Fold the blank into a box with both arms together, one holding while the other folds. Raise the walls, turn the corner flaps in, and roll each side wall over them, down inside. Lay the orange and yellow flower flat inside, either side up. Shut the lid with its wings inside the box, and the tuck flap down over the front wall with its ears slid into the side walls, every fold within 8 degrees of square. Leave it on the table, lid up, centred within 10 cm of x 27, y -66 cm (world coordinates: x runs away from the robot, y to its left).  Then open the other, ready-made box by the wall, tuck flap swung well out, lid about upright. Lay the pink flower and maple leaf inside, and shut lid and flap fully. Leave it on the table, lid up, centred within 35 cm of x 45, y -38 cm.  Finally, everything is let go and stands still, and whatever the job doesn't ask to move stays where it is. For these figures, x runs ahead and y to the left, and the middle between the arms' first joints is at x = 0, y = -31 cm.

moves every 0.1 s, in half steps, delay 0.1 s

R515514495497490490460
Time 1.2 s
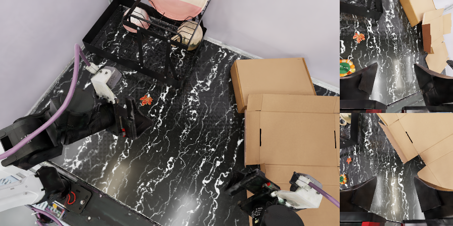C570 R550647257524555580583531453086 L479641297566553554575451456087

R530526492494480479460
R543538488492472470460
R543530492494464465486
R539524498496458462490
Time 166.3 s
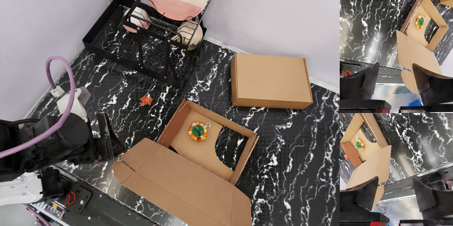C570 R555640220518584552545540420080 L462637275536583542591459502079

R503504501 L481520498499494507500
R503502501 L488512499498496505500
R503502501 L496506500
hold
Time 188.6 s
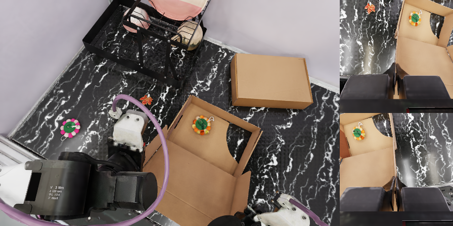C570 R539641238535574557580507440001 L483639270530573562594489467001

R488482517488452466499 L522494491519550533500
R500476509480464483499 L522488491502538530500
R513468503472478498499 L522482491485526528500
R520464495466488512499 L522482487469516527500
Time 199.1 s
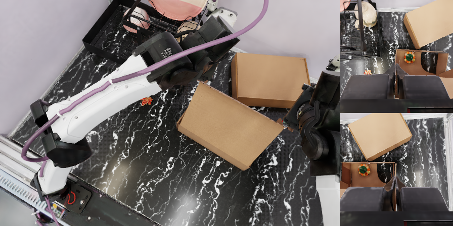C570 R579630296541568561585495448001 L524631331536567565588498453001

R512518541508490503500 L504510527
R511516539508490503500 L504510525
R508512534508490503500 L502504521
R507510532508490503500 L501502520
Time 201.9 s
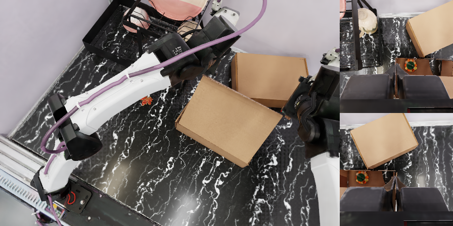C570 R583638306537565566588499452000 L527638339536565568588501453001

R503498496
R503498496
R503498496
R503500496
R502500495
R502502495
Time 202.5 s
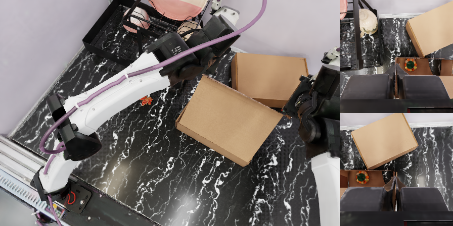C570 R583637307537565566588499452000 L527637339536564568588500453001

R502502495
R511526513 L510524515
R519548529500500500500 L518546531
R518550531 L519548533
R524576539 L525574541
R529598539495500503500 L532600542
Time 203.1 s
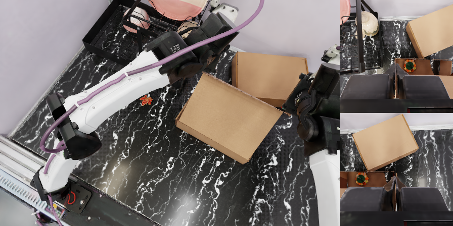C570 R584638310538563568587500452001 L527637342536563569589499454001

R529614537490500503500 L534620541495502507500
R529624530488498504500 L535628538493504508500
R521624521487498506500 L531628531490504507500
R517620512486496507500 L527624522490504507500
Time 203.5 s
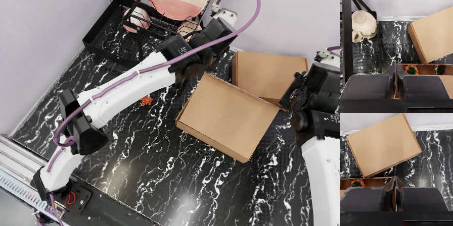C570 R587648316539563567587500450001 L530647347536563569589499454001

R512608505486496507500 L521610516490504507500
R508600503486496507500 L517602512490502507500
R505594497487496506500 L514594511490502507500
R504590496487496506500 L513592507490502507500
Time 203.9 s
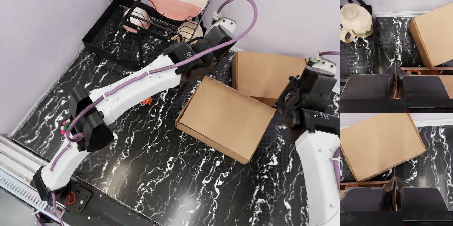C570 R589657318538565566587499450001 L532657350535565567589500454001

R497586463479496511500 L505586475483502511500
R490580431472496516500 L498584443477502516500
R491570433474496515500 L496574444479502515500
R487562411469496518500 L491566424473502518500
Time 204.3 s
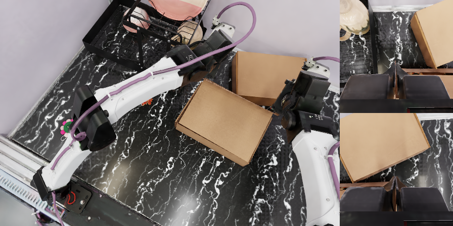C570 R588664316536569563587500451001 L531662348533569564589501454001

R488542394466498517500 L488552412470500517500
R487532402470498515500 L488540421473500513500
R482526393467498519500 L483534412470498517500
R476524389468496521500 L476528407469498518500
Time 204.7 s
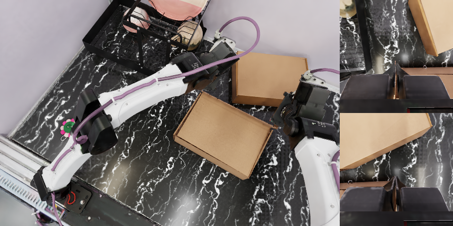C570 R588669307533577555587498450001 L531668338530577556588501452001

R473522397470496521500 L477522413472496516500
R470518390469496522500 L472516409471496519500
R467516389470496524500 L471512405471496519500
R469514406473494522500 L472508422475496517500
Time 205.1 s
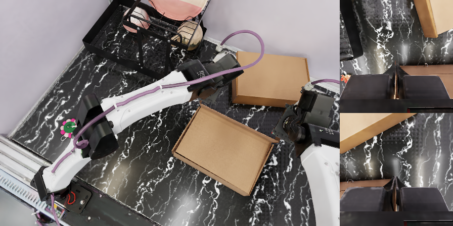C570 R586671295529585544586497450001 L529671326525585546587501451001

R468514404473494522500 L471510423475496517500
R471512410475496521500 L473508428475496517500
R469514411475494521500 L475508428475496517500
R474510426479494517500 L479506444480496514500
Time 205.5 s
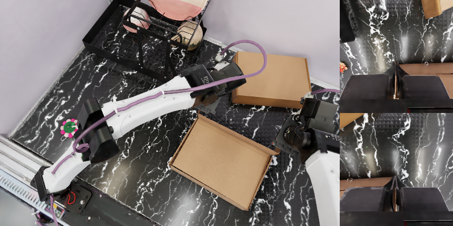C570 R584672285523591536586498450001 L527672317520591537587501451001

R479512430479496517500 L481512449482496513500
R478518433479494515500 L482520451482496513500
R478520433481494516500 L483520453482498513500
R479518435480494514500 L485518456484498513500
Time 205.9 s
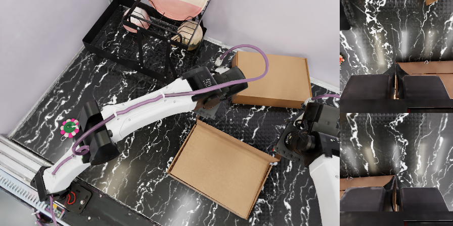C570 R582672280519593530587499450001 L525671311516593532588501452001

R480514438482496513500 L487518460486498512500
R483512444482496513500 L488516462486498512500
R481514445484496513500 L488516463486498512500
R482514442484496513500 L487516464486498512500
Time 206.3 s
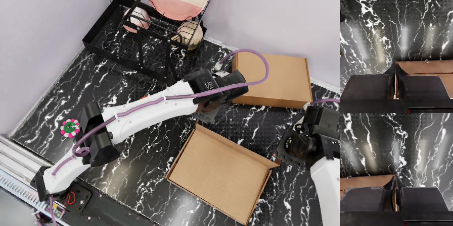C570 R581672276517595527587499450001 L524671307514595528588501452001

R484512445486496512500 L491518469487498511500
R485514452485496510500 L491522473489498510500
R488514457487494509500 L493522477491498509500
R488514462487494509500 L493522481491496509500
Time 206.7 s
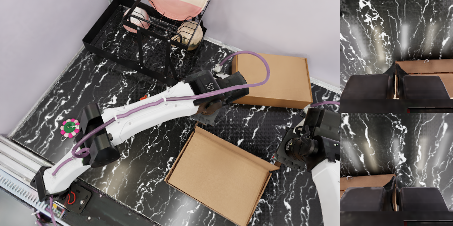C570 R581672275516595526586499450001 L524671305513595527587501451001

R488514462487494509500 L493522481491496509500
R488514462488494508500 L494522483491498509500
R489514465488496508500 L495522485493498508500
R492510470492498506500 L496520491495498507500
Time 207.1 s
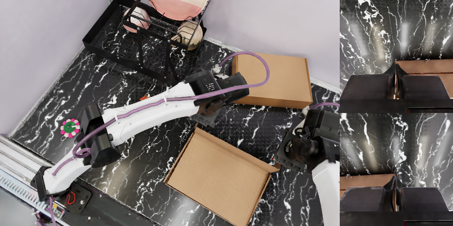C570 R580673272513596523587500451001 L524672304512596524588501452001

R495504485496498504500 L496514496
R495500494 L495508503
R496496502 L495504507
R497496504 L495502507
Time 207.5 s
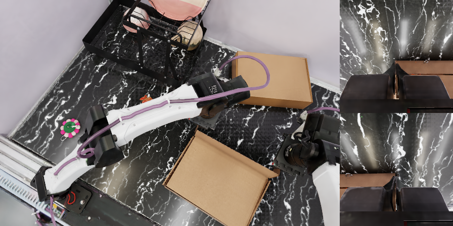C570 R580674269512597521588500452001 L524673302511597522588501453001

R498496505 L497502508
R500496504 L497502508
R500496504 L496502506
R500498504 L496502506
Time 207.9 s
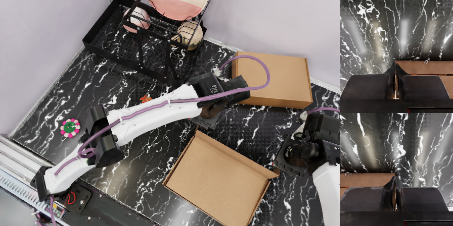C570 R580674269511597520588500452000 L524673302511597522588501453001

R500498504 L496502506
R500498504 L496502506
R500498504 L496502504
R500498504 L496502504
R502498504 L497502504
R502498504 L496502502
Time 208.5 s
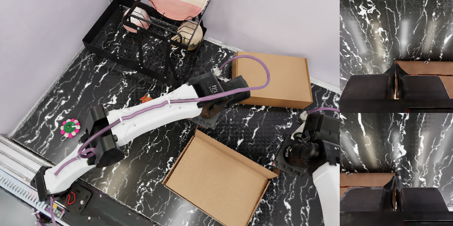C570 R579674269511597521588500452000 L524673303510597523588502453001

R502498504 L496502502
R502498504 L496502502
R502498504 L496502502
R502498504 L496502502
R502498504501502497540 L496502502500502500524
R502498504501500497540 L498502501500502500524
R502498504499500498540 L499502498497500499521
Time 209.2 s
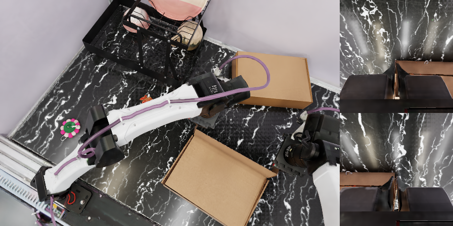C570 R579674269511597521588500452022 L523674304508597525588505453013

R499500503500500500532 L510496488495500494500
R499502503500500500528 L514494484494500492500
R499502503501500502517 L514494484494500492500
R499502503 L514494484494500492500
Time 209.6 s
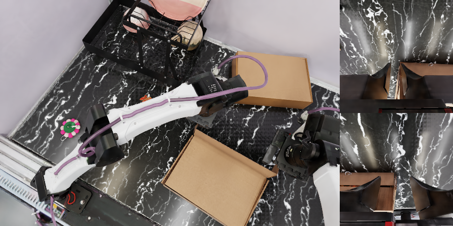C570 R580673269512597521588500452068 L521674305506597525588507453024

R499502503 L513494487496500493500
R499502503 L512494492497500495500
R499502503 L509492496
R500472504509502496500 L509460500508502489500
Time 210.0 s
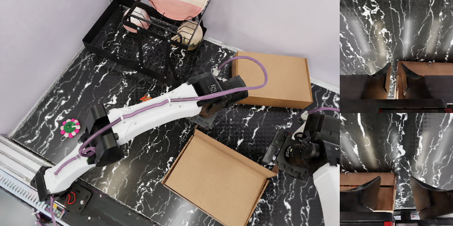C570 R580673269512597521588500452069 L522675304508597523588504452024

R501442506516504492500 L508430503516506483500
R500418504524504486500 L505406502523506479500
R501402502528504484500 L505386502530506479500
R501404497530504483500 L507386505534504479500
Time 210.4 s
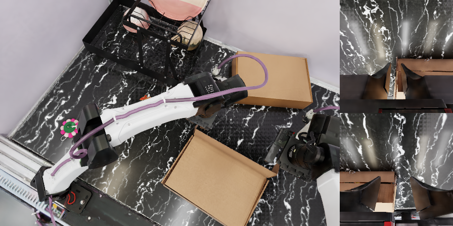C570 R580664270516594530587500451069 L522667302515595527587500451024

R497418495525504483500 L502400508536502482500
R471456479513502489500 L498440492527514491500
R446490464502502495500 L498466479520526495500
R435516459 L504480473514532497500
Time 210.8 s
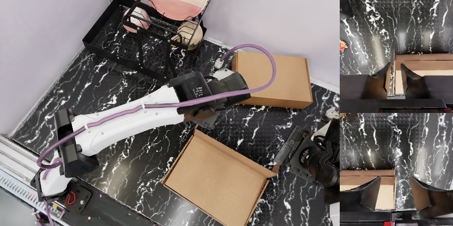C570 R579653268523589540586501450069 L523656300523591535586498448024

R427526452490502503500 L508484467513538498500
R428524446488504504500 L515480463511542495500
R433522446488504504500 L513480462508542494500
R430522441488504504500 L513478458508544494500
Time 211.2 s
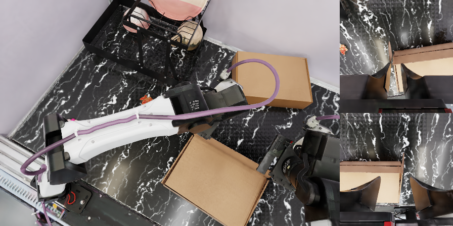C570 R568654263521590539587501451069 L523656294528590534576501435024

R429522439488506504500 L516476456507546492500
R435524441487506502500 L515478459507544492500
R436536443487506502500 L513482464505538493500
R441548445487506502500 L513482471506532495500
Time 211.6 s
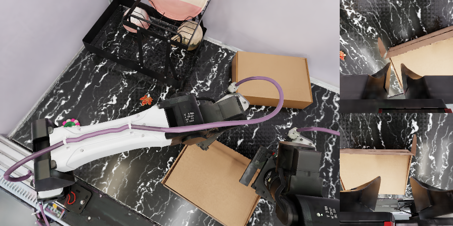C570 R557654256519591538588502452069 L523655287535589528563500422024

R449564447485506501500 L511484486506522495500
R454570453487506500500 L508486494504516496500
R461570462490506498500 L506488499504510496500
R463568467495506498500 L504486500504508496500
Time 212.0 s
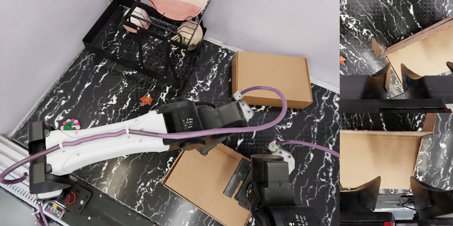C570 R548663248517593531587500452069 L524654284538589525555500417024

R474548479499506498500 L505486502504506496500
R487540493501506497500 L504504503504506496500
R498534501503506496500 L504518503504504496500
R503536501 L503530501
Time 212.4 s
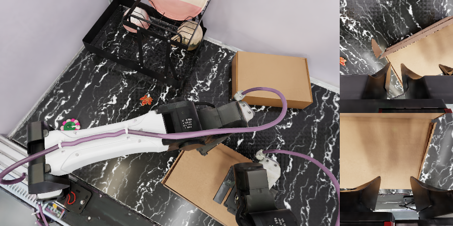C570 R544668245517594530587500450069 L524655285539589525554500416024

R503532496 L508522503
R501528497 L511516504
R501526497 L513512503
R502530495 L508516503
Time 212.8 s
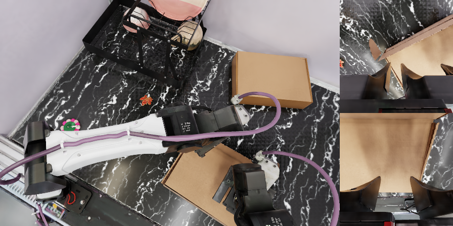C570 R544670246517593532586501449069 L524659285540588525553500415024

R501530493 L505516502
R501530493496500496500 L507514501
R502530495496500496500 L507512501
R502530495496500496500 L507510501
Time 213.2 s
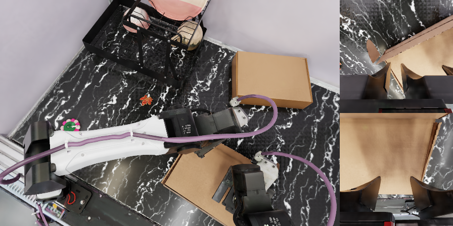C570 R544672246517593532586502449069 L524663285539588525553500415024

R503528492494500496500 L505504502
R502526490494500496500 L505498502
R502524490494500496500 L505496502
R502524490493500495500 L504496500
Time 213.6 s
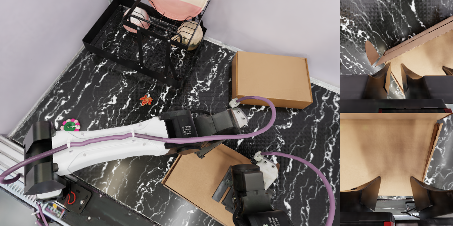C570 R544673246517593533586502449069 L524664285540588525553500415024

R502524490493500495500 L503496501
R502520490494500496500 L502496499
R502514495
R502510495
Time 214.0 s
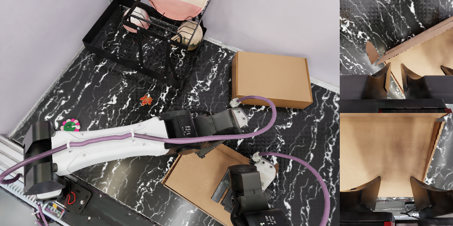C570 R544674246518593532586500450069 L525664285541588525553500415024

R502510495
R502510495
R502510495 L499502503
R502510495 L499502503
R502510495
R502510495
R502510495
R502510495
R502510495 L505502511500500500476
R502510495 L512502519500502500476
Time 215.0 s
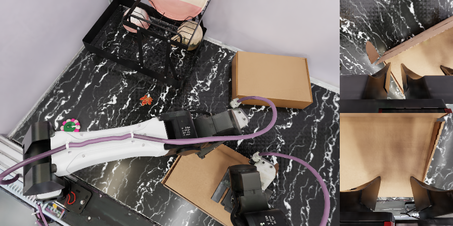C570 R544674246518593532586500450069 L525663284541587526553500415015

R502510495 L517502525500502500485
R502510495 L525502528
R502510495 L533506539499512498500
R502510495 L534518546499522498500
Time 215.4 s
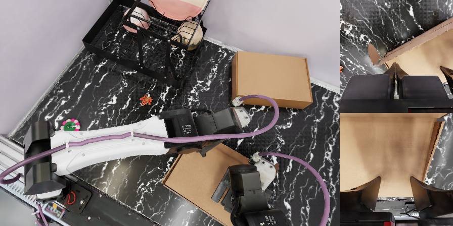C570 R544674246518593532586500450069 L526662286543586527551501414000

R502510495 L528528542499536498500
R502510495 L530528534499548494500
R502510495 L535524525499556489500
R502510495 L533530517498562487500
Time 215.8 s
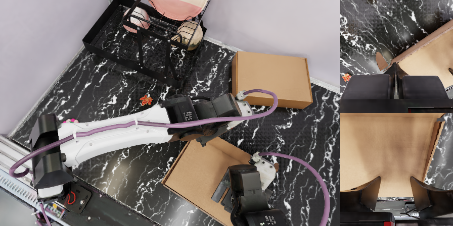C570 R544674246518593532586500450069 L528663293547585522539502408000

R502510495 L526542512498564487500
R502510495 L522548509497564486500
R502510495 L519548506496562479500
R502510495 L522542504496562473500
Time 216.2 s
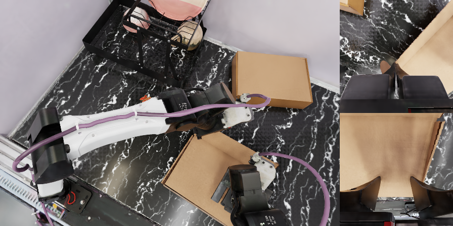C570 R544674246518593532586500450069 L530666296556582509514502401000

R502510495 L521538501494560470500
R502510495 L523526497494560465500
R502510495 L524520495491562464500
R502510495 L521522489489562465500
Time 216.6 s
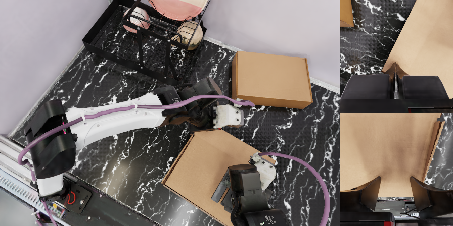C570 R544674246518593532586500450069 L530673297564577493490500401000

R502510495 L517526485487564464500
R502510495 L509542478484562468500
R502510495 L497556468479562472500
R502510495 L492558462476562474500
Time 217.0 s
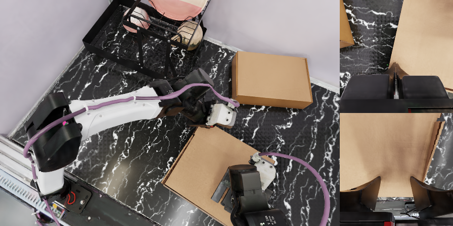C570 R544674246518593532586500450069 L532675298571565473462502407000

R502510495 L488550454474558475500
R502510495 L484544450474556475500
R502510495 L484530454475542481500
R502510495 L481522453478532487500
